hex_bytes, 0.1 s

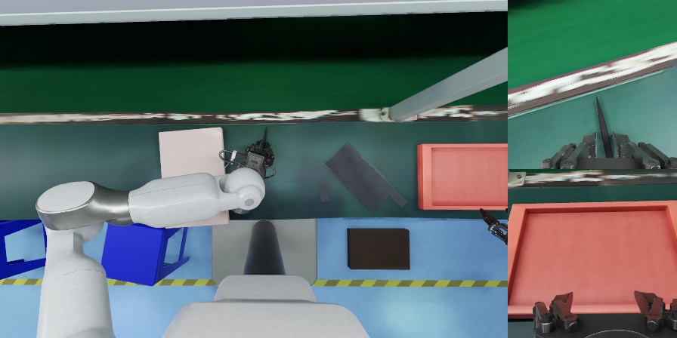R 681 761 -106, -1 82 57, 100 0 1, 74. L 4 837 108, 16 83 53, 96 0 -29, 21. Camera 849, -4 100 2, 100 4 0

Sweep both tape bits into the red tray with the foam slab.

8008008008008008002EC8147FC7E4800800800B94
